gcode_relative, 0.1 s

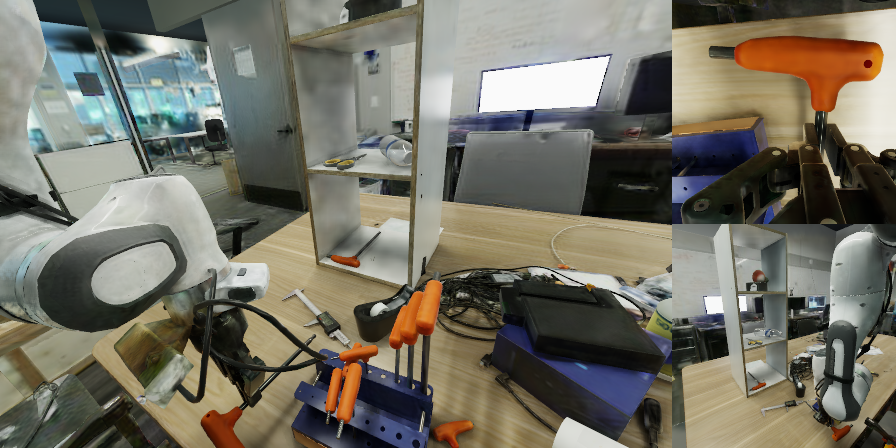R 332 10 76, 0 -19 -98, 6 98 -19, 9. Camera 204 -277 479, 73 53 -42, 55 -83 -8

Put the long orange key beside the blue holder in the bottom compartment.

G91 G1 X0.0 Y0.0 Z0.0 A0.0 B0.0 C0.0 S0.0
